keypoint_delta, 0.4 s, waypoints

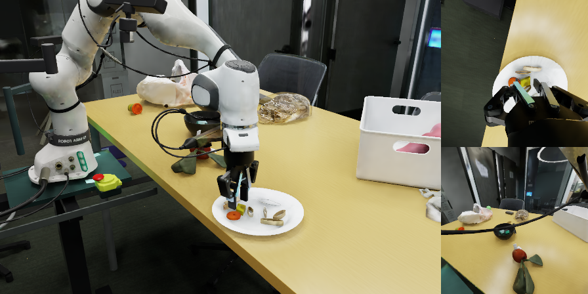R 41 508 852, 0 100 0, 63 0 78, 42. Camera 540, 0 39 92, 100 1 0

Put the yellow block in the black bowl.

R504508495497501498501500506
